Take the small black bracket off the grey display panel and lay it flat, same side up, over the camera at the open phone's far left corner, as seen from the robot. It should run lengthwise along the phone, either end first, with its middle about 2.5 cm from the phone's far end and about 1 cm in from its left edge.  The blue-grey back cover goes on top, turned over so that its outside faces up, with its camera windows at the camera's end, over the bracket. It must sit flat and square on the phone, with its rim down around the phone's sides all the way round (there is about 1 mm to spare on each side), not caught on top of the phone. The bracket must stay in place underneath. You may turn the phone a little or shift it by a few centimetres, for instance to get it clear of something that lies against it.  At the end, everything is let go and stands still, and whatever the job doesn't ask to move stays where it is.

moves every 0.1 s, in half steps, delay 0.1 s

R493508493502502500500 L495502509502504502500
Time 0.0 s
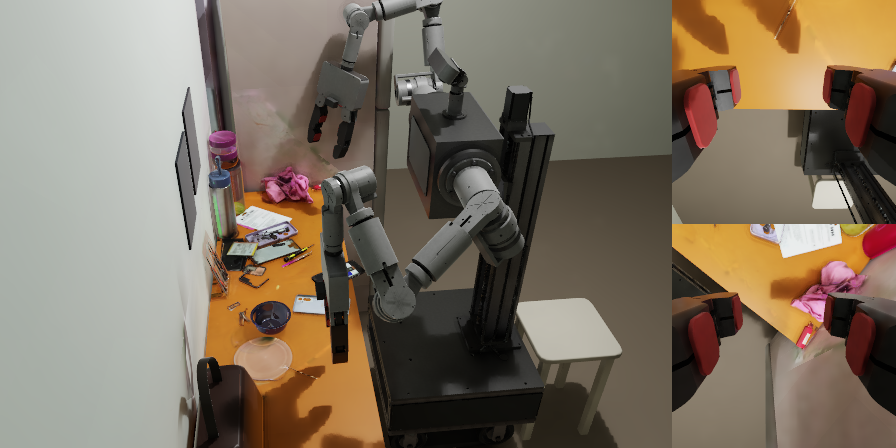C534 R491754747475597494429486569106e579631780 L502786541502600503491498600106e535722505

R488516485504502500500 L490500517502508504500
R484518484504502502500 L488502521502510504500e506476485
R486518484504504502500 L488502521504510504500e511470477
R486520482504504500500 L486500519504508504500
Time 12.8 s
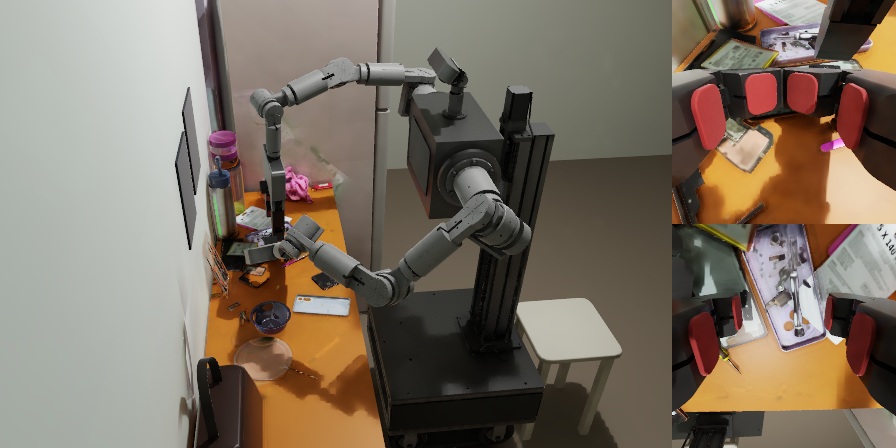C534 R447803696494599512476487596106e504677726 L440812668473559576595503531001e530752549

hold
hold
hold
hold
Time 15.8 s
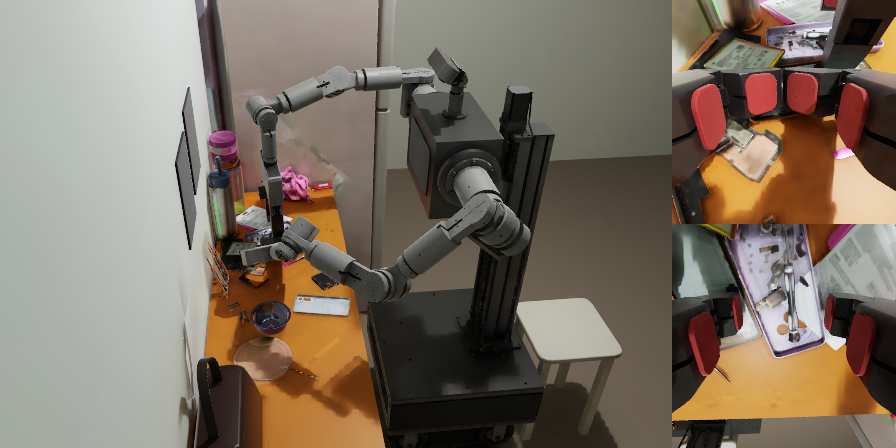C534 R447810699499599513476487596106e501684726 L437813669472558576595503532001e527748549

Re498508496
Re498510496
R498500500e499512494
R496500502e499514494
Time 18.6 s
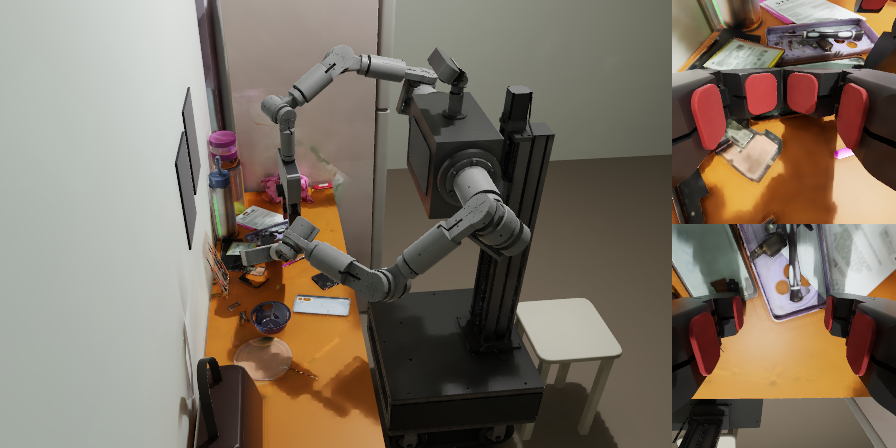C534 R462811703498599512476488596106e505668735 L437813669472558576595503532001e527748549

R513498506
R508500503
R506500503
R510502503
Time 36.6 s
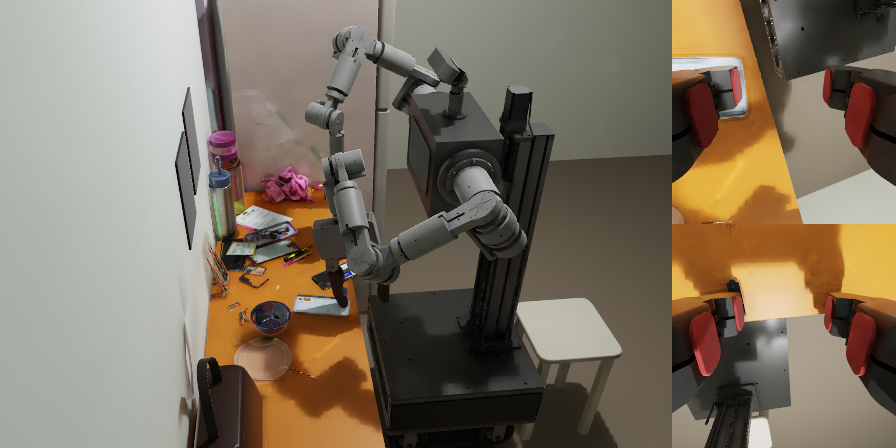C534 R502812700502599512496488599106e517653732 L524809608525597498596475486106e520734555

L518502500
L526500501500498498500
L524498501
L521498506500496496500
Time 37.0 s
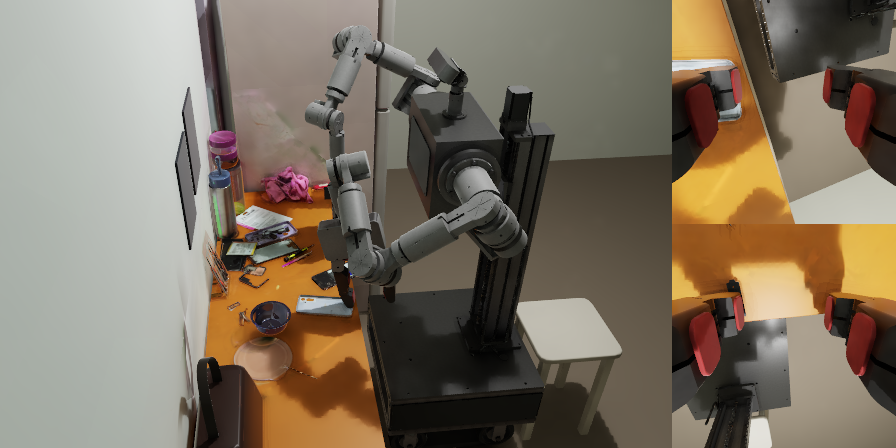C534 R502812700502599512496488599106e517653732 L528809608526597498596474486106e520736555

L523498513500494496500
L521498512500494496500
L519498514498494496500
L517498514498492496500
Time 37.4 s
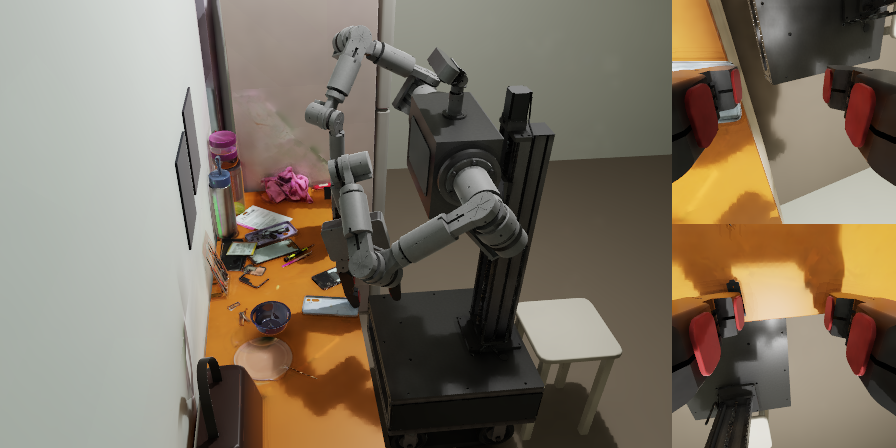C534 R502812700502599512496488599106e517653732 L532809610529596499595471492106e521737556

L517498514500492496500
L515498512500494496500
L513498510500494496500
L511498509500494496500
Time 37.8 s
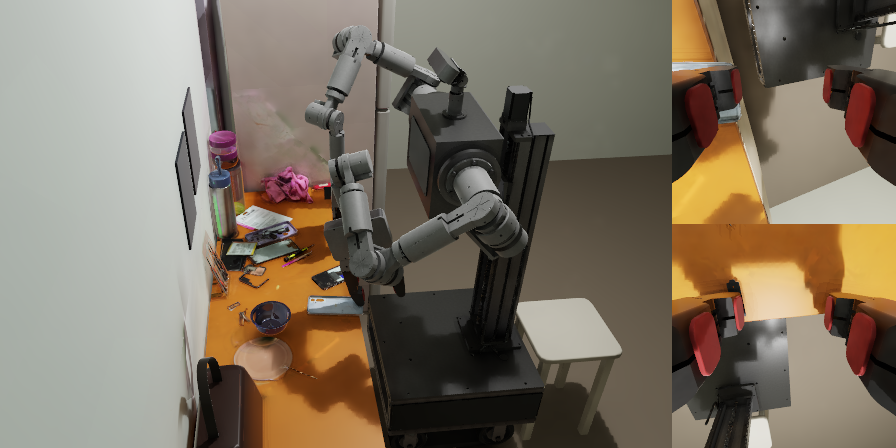C534 R502812700502599512496488599106e517653732 L535808612531595500595469496106e521738557

L511500507
L511500507500496498500
L509500507
L509500505500496498500e498496496
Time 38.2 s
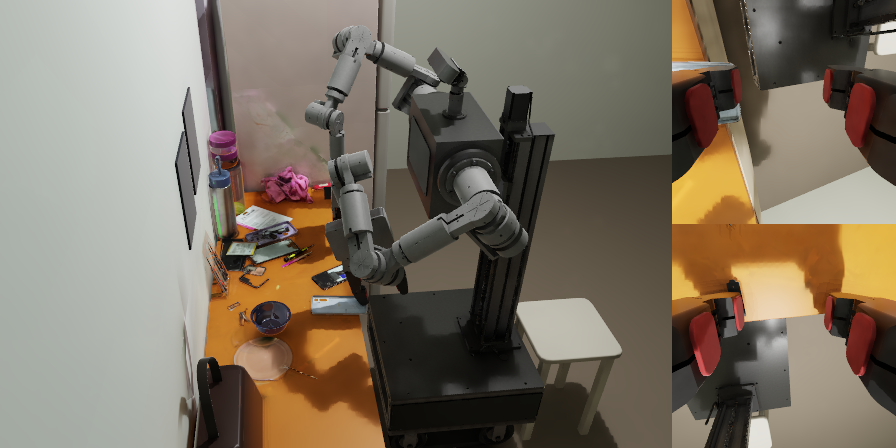C534 R502812700502599512496488599106e517653732 L537808613533594501594467499106e521738557

L508498503e497494494
L506498503
L506500505500498500500
L506500505
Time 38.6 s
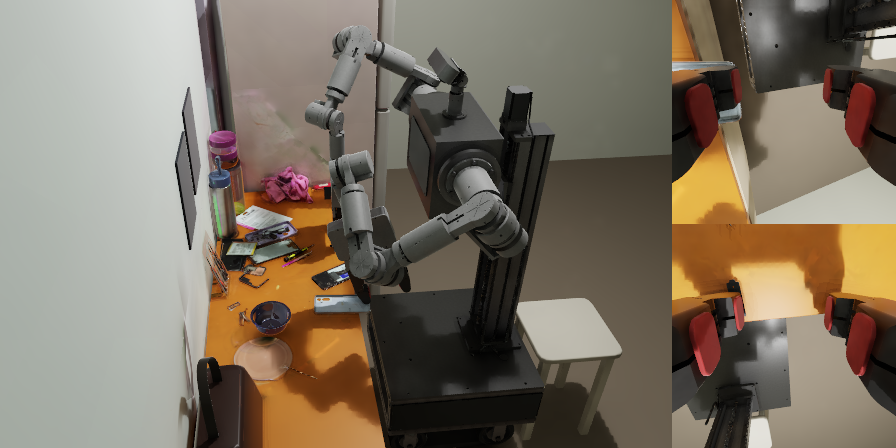C534 R502812700502599512496488599106e517653732 L539808615534594502594466500106e521738557

L506500503500498498500
L504500502
L504500502500498498500
L506500503
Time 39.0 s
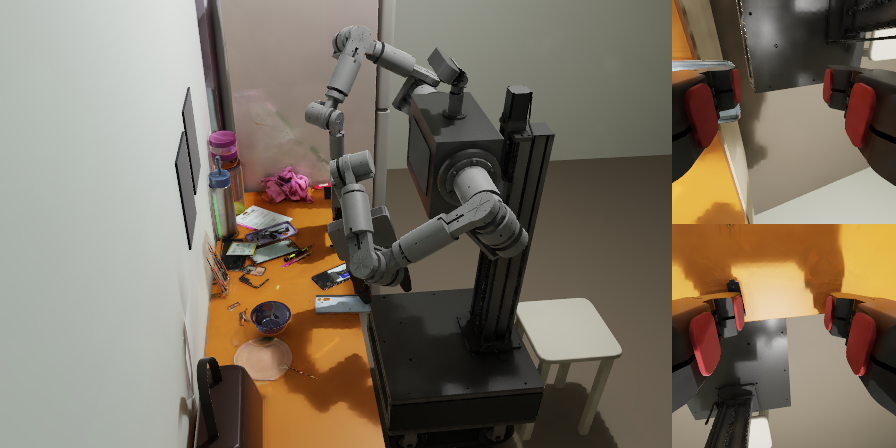C534 R502812700502599512496488599106e517653732 L540808615534594502594465501106e521738557

L506500503500498500500
L504500502
L504498502500498498500
L504498502
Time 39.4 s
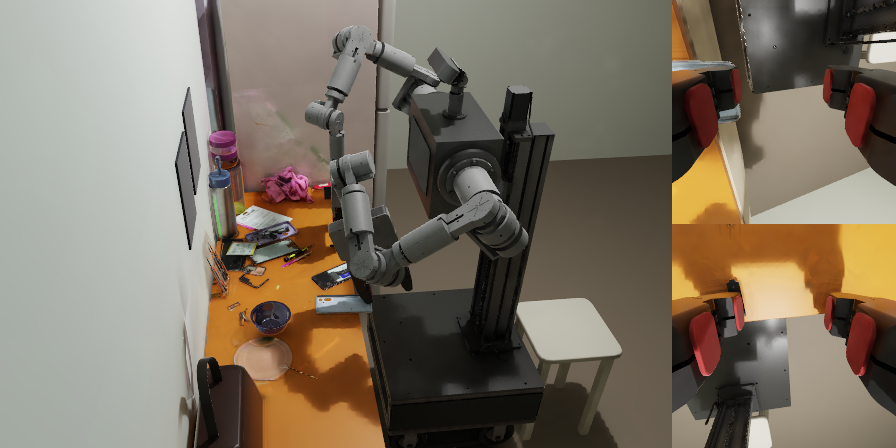C534 R502812700502599512496488599106e517653732 L540808615535594503594465502106e521739557

L504500502
L504500502500498500500
L506500503
L504500502500498500500
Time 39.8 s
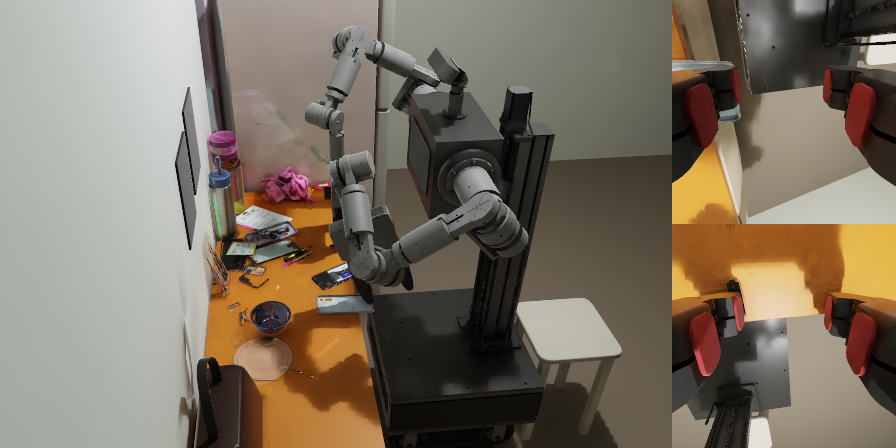C534 R502812700502599512496488599106e517653732 L541808616535593503593464504106e522739557

hold
hold
hold
hold
L496490498496492500500
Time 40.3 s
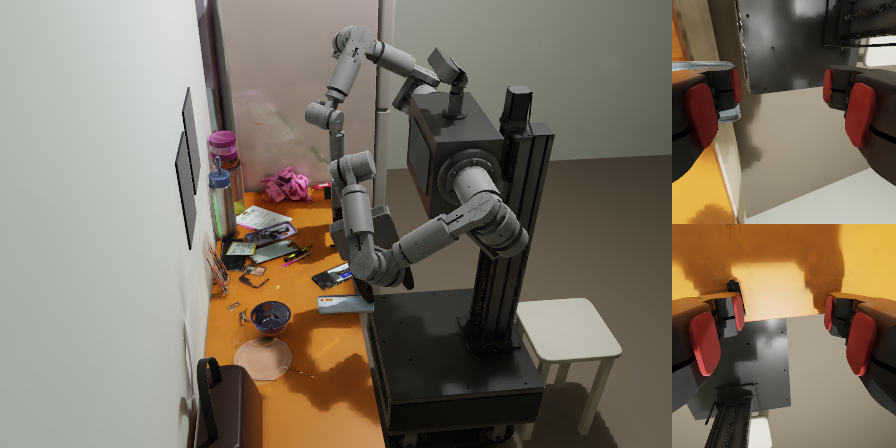C534 R502812700502599512496488599106e517653732 L541808616535593504593464504106e521738557

L492478495494486499500
L489474493494484499500
L492484495496490500500
L492496497494480501500
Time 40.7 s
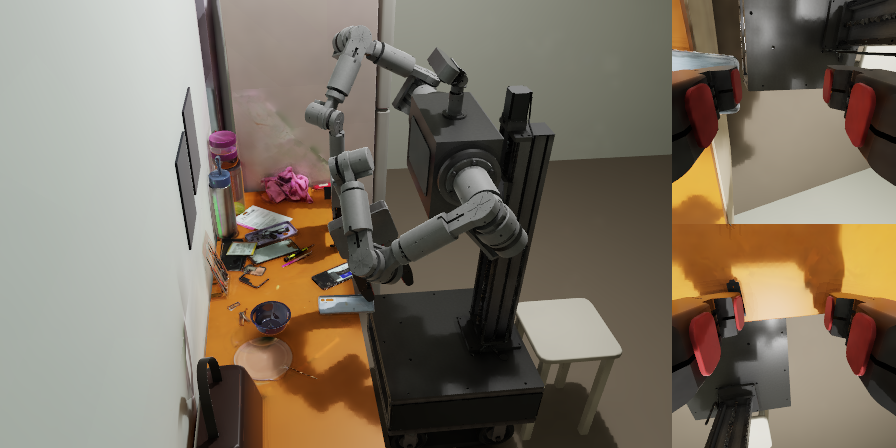C534 R502812700502599512496488599106e517653732 L540804616536593504592464514106e521737557

L488502497490468501500
L487504494488464501500e495490487
L487504494488464501500e495490489
L484504496488464501500
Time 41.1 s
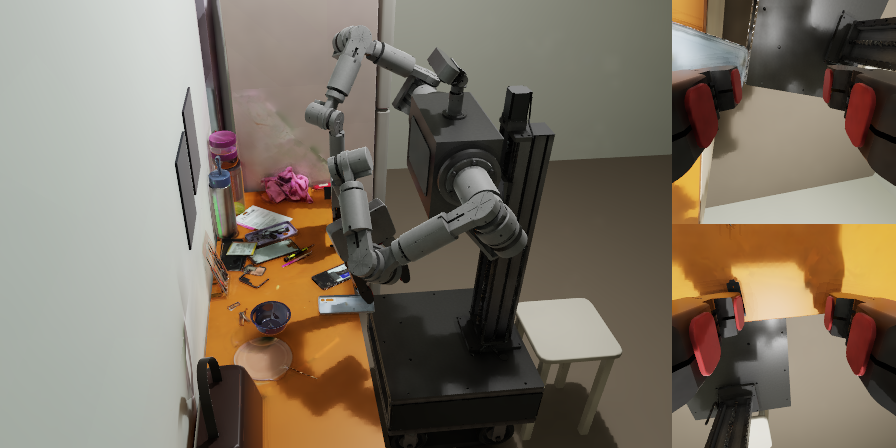C534 R502812700502599512496488599106e517653732 L538804615534594505586467539106e520735556

L484504496486464498500
L487504494486464498500
L486504496488464501500
L486504496488464501500
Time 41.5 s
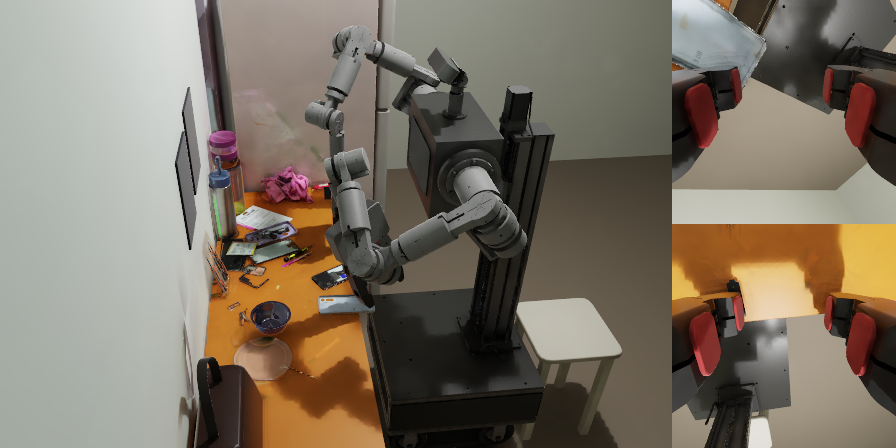C534 R502812700502599512496488599106e517653732 L535805614533594504570472566106e520735554

L485504494488464501500
L484504496488464501500
L486504496486464500500
L486504496486464500500
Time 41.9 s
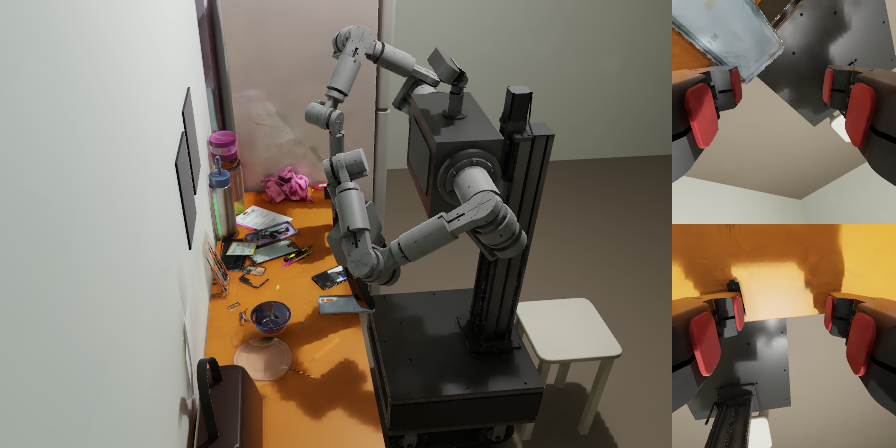C534 R502812700502599512496488599106e517653732 L532806613532595504552479582106e520734554

L485504494488464501500
L484504496488464501500
L486504496488464501500e501504508
L486504496486464500500e501506508
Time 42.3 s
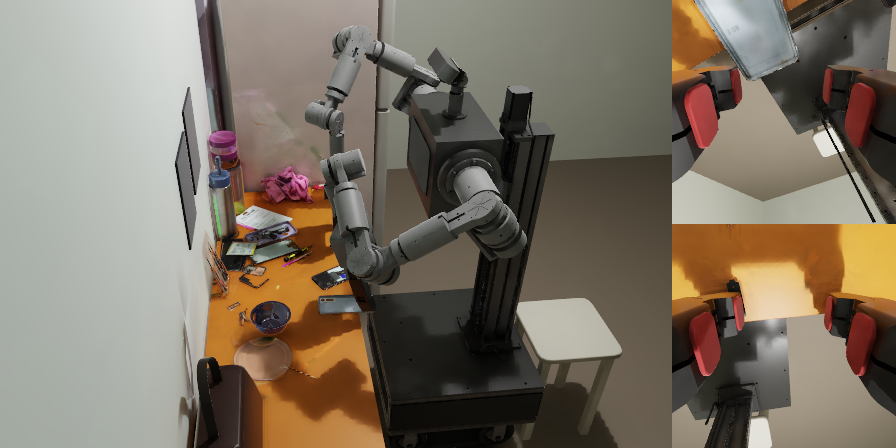C534 R502812700502599512496488599106e517653732 L529807612530595504529487595106e520734554

L486504496486464500500
L486506496488464501500
L487508494488464501500
L490506497492478499500
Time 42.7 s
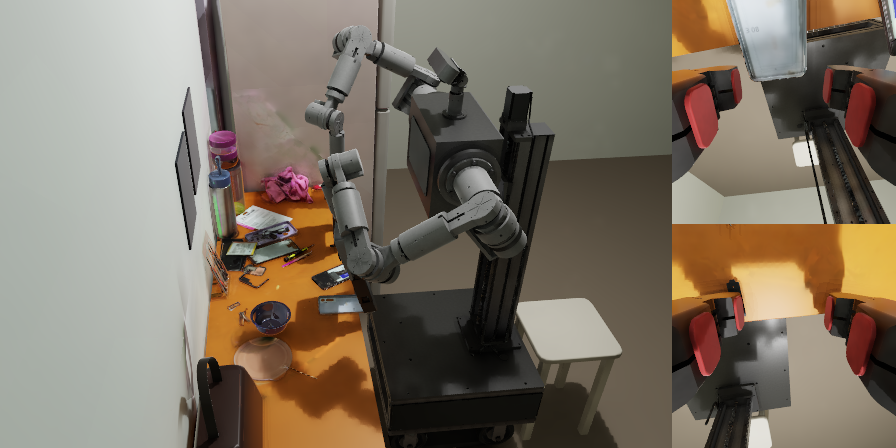C534 R502812700502599512496488599106e517653732 L526808611529596502502497600106e520734555

L496510500498494500500
L500514500
L500514500
L498512498500498500500
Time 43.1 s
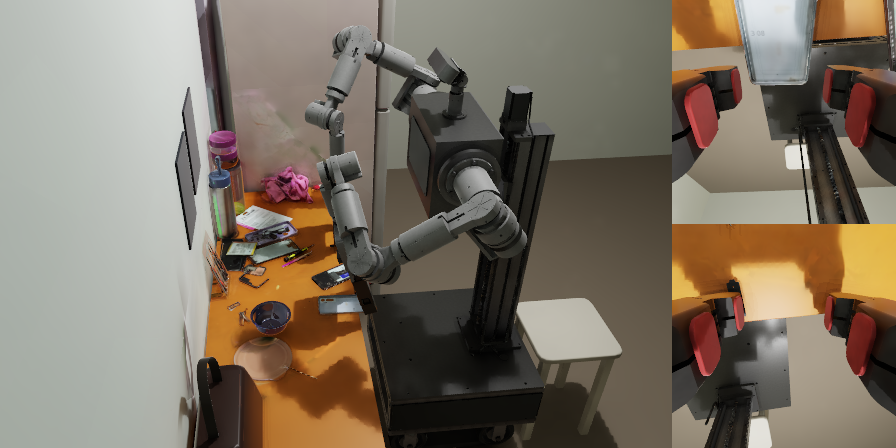C534 R502812700502599512496488599106e517653732 L526810611529596502499498600106e520735555

L498512498
L500510500
L500510500e505514509
L500506500e505514509
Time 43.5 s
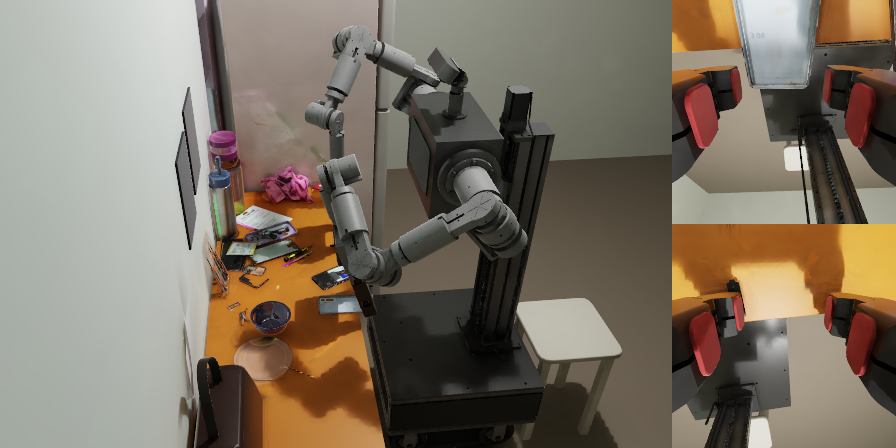C534 R502812700502599512496488599106e517653732 L525813611529596503498498600106e521736554

L500504500
L500506500
L500508500
L500506500
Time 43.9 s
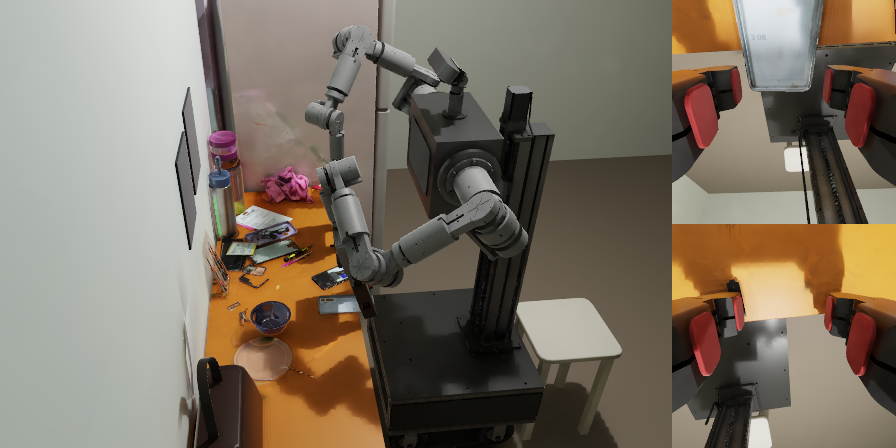C534 R502812700502599512496488599106e517653732 L525814611529596503498498600106e521738555

L500504500
L500506500
L500506498
L500506498
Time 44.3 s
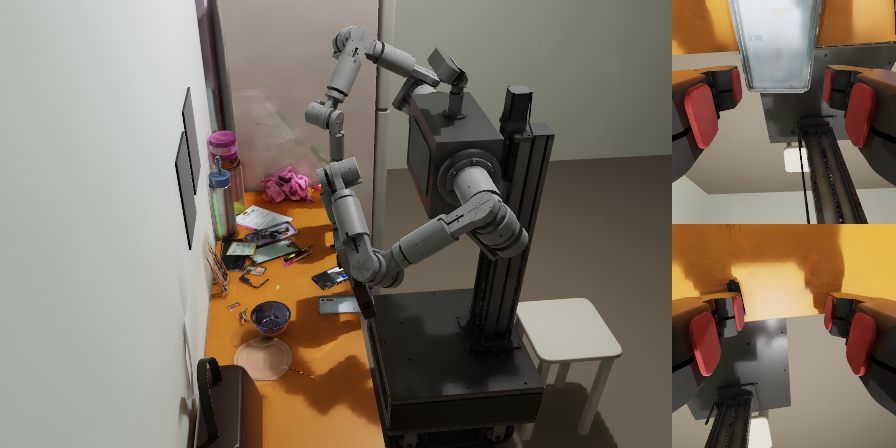C534 R502812700502599512496488599106e517653732 L525815611529596503499498600106e522739555

L498504500
L500504500
L500504500e505510509
L500506500e505510509
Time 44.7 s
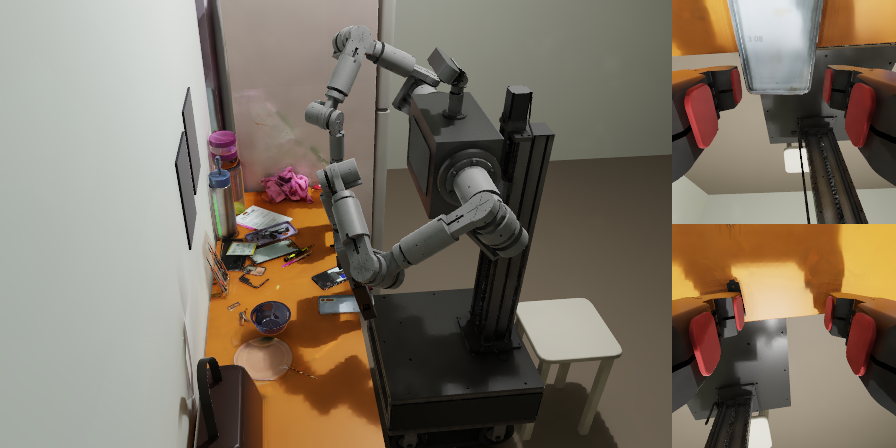C534 R502812700502599512496488599106e517653732 L525816611529596503498498600106e522739555

L500506500
L500504500
L500504500
hold
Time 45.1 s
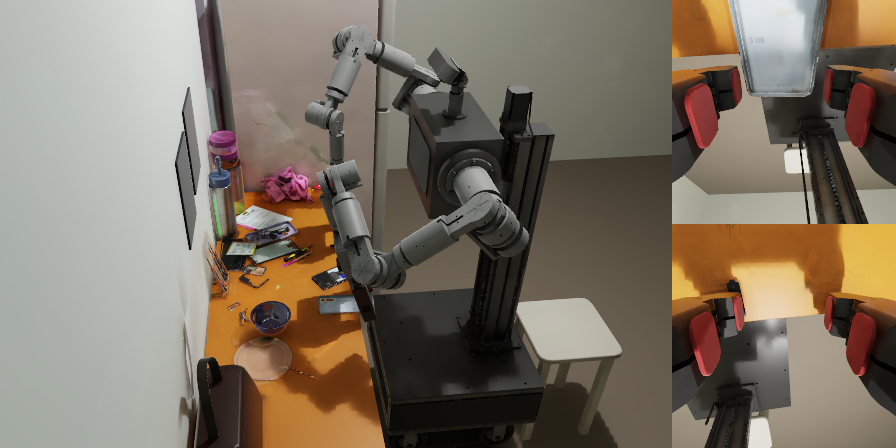C534 R502812700502599512496488599106e517653732 L525817611529596503498498600106e523741555

hold
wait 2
L500500500498498500495
L500500500498498500495
L500500500500500500492
